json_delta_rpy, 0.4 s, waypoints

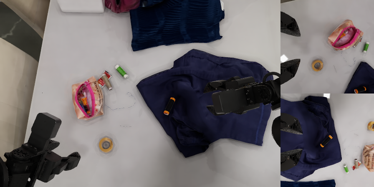R 412 -189 134, 28 36 -89, 95 1 30, 37. L 359 236 117, 30 -27 -91, -63 -77 2, 55. Camera 200 59 958, 31 -7 -95, -21 -98 0

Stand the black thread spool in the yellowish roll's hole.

{"right": {"position": {"x": 14.5, "y": 56.0, "z": -17.9}, "rotation": {"roll": -15.3, "pitch": 6.7, "yaw": 25.2}, "grip": 0.38}, "left": {"position": {"x": -8.6, "y": 47.2, "z": 27.6}, "rotation": {"roll": -0.1, "pitch": -2.4, "yaw": -7.8}, "grip": 0.61}}
